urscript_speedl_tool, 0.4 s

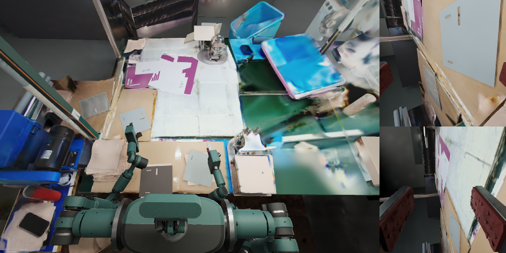R 139 1019 386, -21 22 95, 4 98 -21, 45. L -347 1040 507, -21 51 83, 12 86 -50, 86. Camera 1186, 2 89 46, 100 -2 0

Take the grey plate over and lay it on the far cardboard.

speedl(in_tool([0.000, 0.000, 0.000, 0.00, 0.00, 0.00]), a=5) # right
rq_move(123) # right
speedl(in_tool([-0.005, -0.016, -0.050, -0.04, 0.09, 0.02]), a=5) # left
rq_move(0) # left
